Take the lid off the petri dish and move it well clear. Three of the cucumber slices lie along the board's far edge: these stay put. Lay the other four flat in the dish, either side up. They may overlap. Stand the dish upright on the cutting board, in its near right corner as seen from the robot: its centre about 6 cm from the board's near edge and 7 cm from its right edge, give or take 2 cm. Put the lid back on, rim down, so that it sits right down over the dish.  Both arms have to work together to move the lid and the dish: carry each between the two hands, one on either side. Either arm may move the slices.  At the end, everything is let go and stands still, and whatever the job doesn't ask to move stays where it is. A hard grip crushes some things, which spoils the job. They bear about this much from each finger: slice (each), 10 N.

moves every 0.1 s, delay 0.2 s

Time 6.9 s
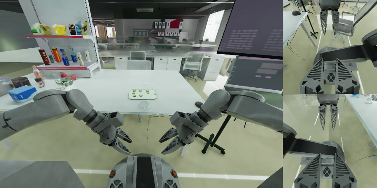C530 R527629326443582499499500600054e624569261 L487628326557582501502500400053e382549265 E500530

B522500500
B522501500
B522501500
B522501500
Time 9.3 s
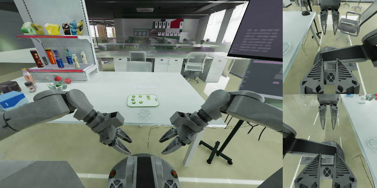C530 R526621331443582499499500600054e624562266 L486621330557582502502500400053e382541268 E500530

B522501500
B522501500
B522501500
B522501500
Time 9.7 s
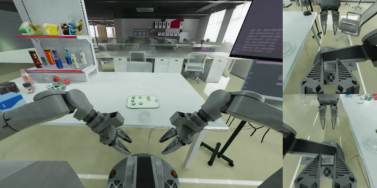C531 R528626328443582499499500600054e625567263 L488626328557582501502500400053e383546266 E500530

B522501500
B522501500
B522501500
B522501500
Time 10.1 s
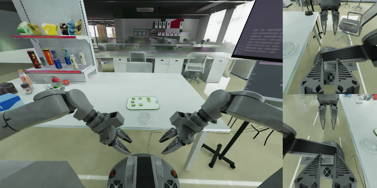C529 R526625331443582499499500600054e624565266 L486625331557582501502500400053e381545269 E500530

B522501500
B522501500
B522501500
B522501500
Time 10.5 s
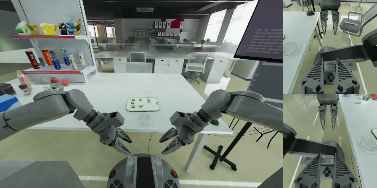C530 R527624330443582499499500600054e625564266 L487624330557582501502500400053e382544268 E500530

B522501500
B522501500
B522501500
B522501500
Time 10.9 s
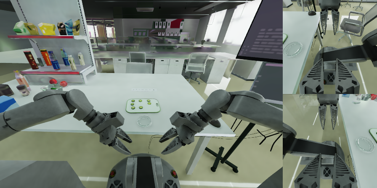C530 R526624329443582499499500600054e624564264 L486624328557582502502500400053e382544266 E500530

B522501500
B522501500
B522501500
B522501500
